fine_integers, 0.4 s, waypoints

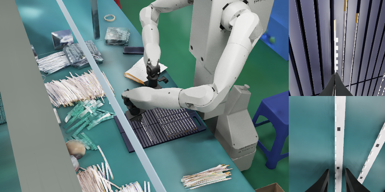R 371 -76 13, 0 0 -100, -17 99 0, 23. L 531 103 31, -31 0 -95, -95 4 31, 1. Camera 1083 1425 1556, -29 -67 -68, -92 40 0
37077,-7576,1267,2706,-31296,-36,2255,53100,10306,3102,20131,-20918,-3205,79

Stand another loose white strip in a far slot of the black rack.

37060,-7600,1258,2566,-31313,-29,257,53692,10216,2988,19926,-21061,-3287,0
